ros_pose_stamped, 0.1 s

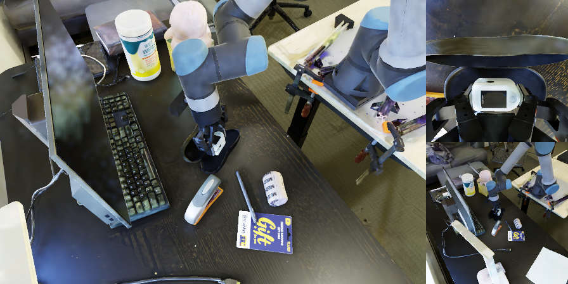R 493 -54 54, -10 19 -98, -88 -48 0, 57. Camera 737 329 718, -29 -48 -82, -84 54 -2
pose: {position: {x: 0.4929, y: -0.0542, z: 0.0542}, orientation: {x: -0.854, y: 0.508, z: 0.093, w: 0.054}}
gripper: {position: 0.0569}

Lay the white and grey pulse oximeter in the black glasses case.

pose: {position: {x: 0.4910, y: -0.0484, z: 0.0358}, orientation: {x: -0.855, y: 0.508, z: 0.093, w: 0.054}}
gripper: {position: 0.0169}
